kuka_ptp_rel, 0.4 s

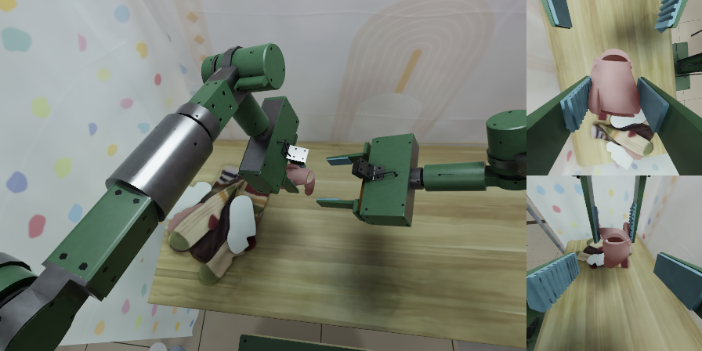R joints 48 97 -70 -87 75 -45 64, 485 -20 250, 14 86 -50, 98 -17 -1, 86. L joints 133 -110 -96 -58 149 75 90, 495 50 244, -6 -34 -94, -98 17 0, 49. Camera 221 16 817, 42 15 -89, 11 -99 -12

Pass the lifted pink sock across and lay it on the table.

R: PTP_REL {A1 -2.78, A2 0.69, A3 3.37, A4 2.03, A5 -0.87, A6 3.86, A7 0.32}
L: GRIP(44.8)
